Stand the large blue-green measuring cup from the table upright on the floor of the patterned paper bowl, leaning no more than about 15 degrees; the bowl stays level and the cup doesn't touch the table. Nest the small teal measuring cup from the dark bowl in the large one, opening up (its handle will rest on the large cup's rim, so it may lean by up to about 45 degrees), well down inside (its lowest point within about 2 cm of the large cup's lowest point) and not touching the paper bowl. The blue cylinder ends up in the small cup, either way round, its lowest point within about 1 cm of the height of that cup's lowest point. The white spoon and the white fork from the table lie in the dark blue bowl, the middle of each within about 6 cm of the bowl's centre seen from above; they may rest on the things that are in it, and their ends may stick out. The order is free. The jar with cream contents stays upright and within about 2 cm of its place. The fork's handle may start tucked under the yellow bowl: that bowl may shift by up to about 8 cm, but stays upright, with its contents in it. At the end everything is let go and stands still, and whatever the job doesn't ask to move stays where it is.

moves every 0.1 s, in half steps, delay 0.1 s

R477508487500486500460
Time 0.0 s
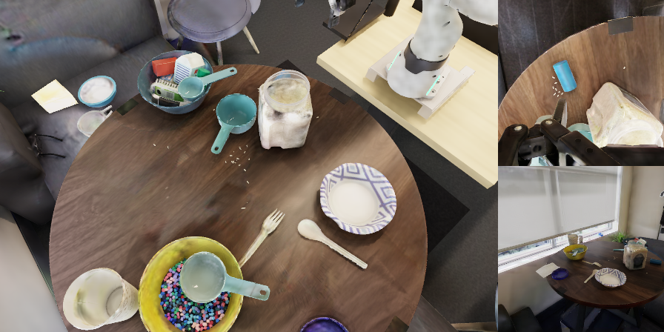C562 R533605383506599491560489421088e635540443

R453514474500474500460
R427520463501462498460
R409524454499456498460
R398524449499454498469
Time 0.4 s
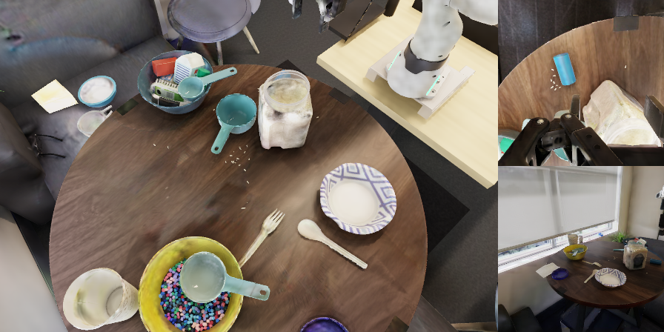C562 R529607380507599493569490429059e630540440

R397524446499454498479
R397522444497452497490
R399518445497452497500
R401516445497452497500
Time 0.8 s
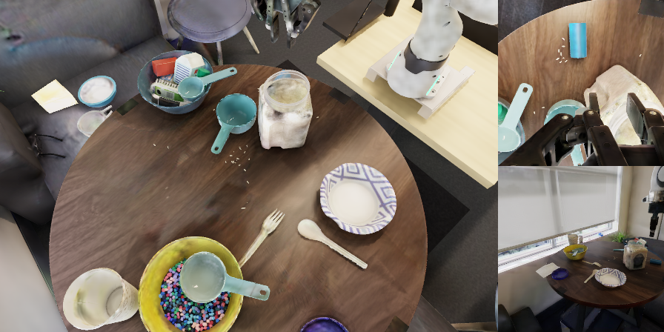C562 R516612374509599495584489447032e617542430

R403516448499452496500
R406516449499452496500
R406516451499452496500
R405520453500452494500
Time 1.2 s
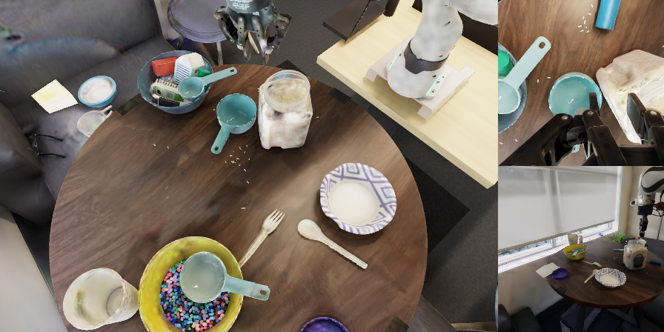C562 R503615367510599497594489469033e604547420

R405524455500454494500
R411536454498454493500
R415548455497456495500
R432558462497462495500
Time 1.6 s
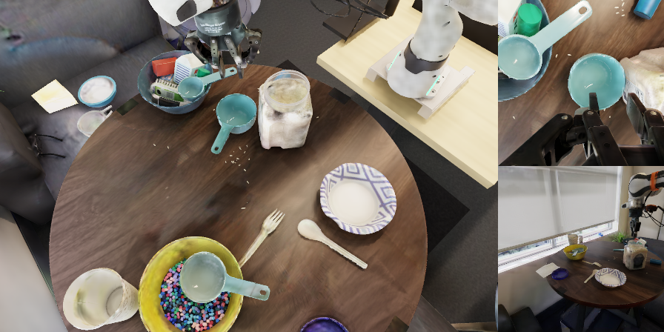C562 R491620361512599500599488491033e592555411

R450558471497470495500
R465550478497476495500
R477528485497484497500
R484520489494490498500
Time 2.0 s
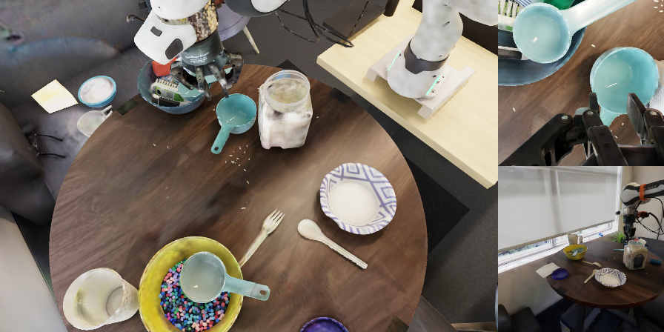C562 R485630357514599503599486506033e584563406

R490516493494492498500
R493518494494494500500
R493520494494496500500
R494522492496496501500
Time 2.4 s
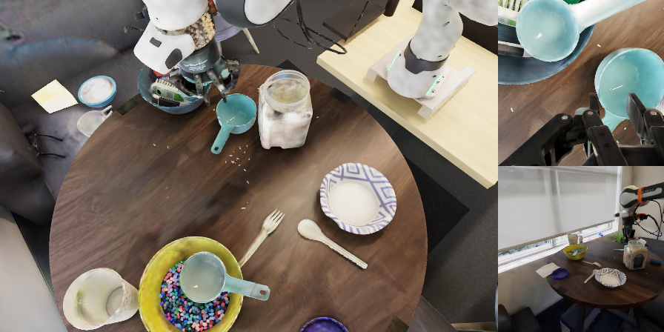C562 R484633357514599504599486509033e582565405

R497524495496496501500
R497524495496496501500
R499524498496496501500
R501516498
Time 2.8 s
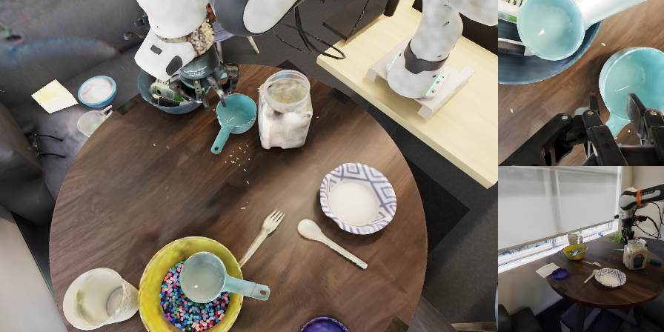C562 R483636356514599504598486510033e582565405

R501510498
R500506500
hold
hold
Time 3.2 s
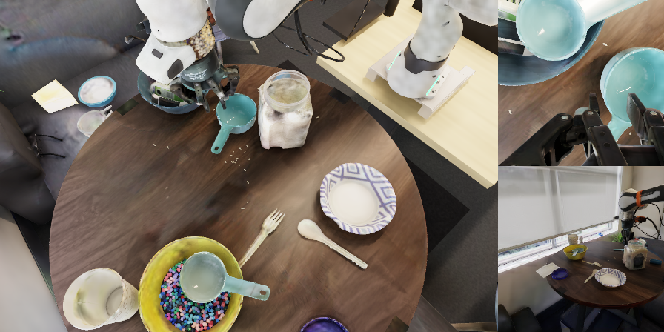C562 R483637356514599504598486511033e582566405

hold
hold
R504500501
R506496500
